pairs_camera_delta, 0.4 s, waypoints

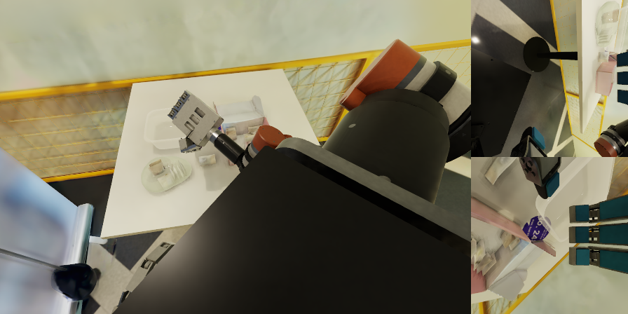R -137 -97 771, 19 5 98, 27 96 -10, 27, tips -99 -65 137, -96 -106 132, -69 -120 128, -43 -136 124. L -110 351 510, 36 26 90, -26 -89 36, 143, tips -105 37 147, -156 203 128, -126 220 127, -95 236 126. Base. Head -52 53. Camera 690, -1 -60 -80

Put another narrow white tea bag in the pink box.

R: position x=+25 y=+77 z=+14 rotation rx=+4.8 ry=+16.5 rz=+5.8 grip=+1 thumb thumb_x=+0 thumb_y=+1 thumb_z=+0 index index_x=+0 index_y=+0 index_z=+0 middle middle_x=+0 middle_y=+0 middle_z=+0 ring ring_x=+0 ring_y=+0 ring_z=+0 | L: grip=+1 thumb thumb_x=+0 thumb_y=+0 thumb_z=+0 index index_x=+0 index_y=+0 index_z=+0 middle middle_x=+0 middle_y=+0 middle_z=+0 ring ring_x=+0 ring_y=+0 ring_z=+0 | head pan=+0.1 tilt=-0.1
